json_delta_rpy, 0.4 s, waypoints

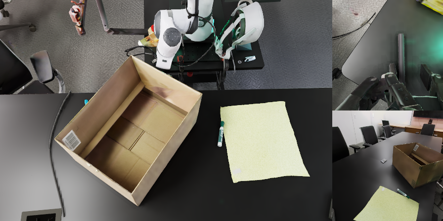R 156 -190 69, -38 -15 -91, -56 82 10, 39. Camera 1000 -174 1149, -46 0 -89, 2 100 -1

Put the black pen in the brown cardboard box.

{"arm": {"position": {"x": 2.0, "y": -6.6, "z": -1.9}, "rotation": {"roll": -0.5, "pitch": 0.4, "yaw": 0.1}, "grip": 0.47}}
